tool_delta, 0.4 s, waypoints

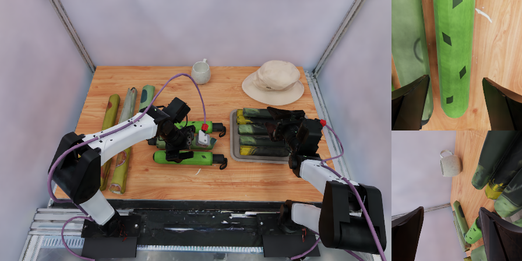R 271 709 472, -15 30 94, 7 95 -29, 70. L -71 770 358, 40 92 -3, -5 -1 -100, 68. Camera 859, -1 86 51, 100 2 0

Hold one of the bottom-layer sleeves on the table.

R500500500501499500501 L507490550501500501501
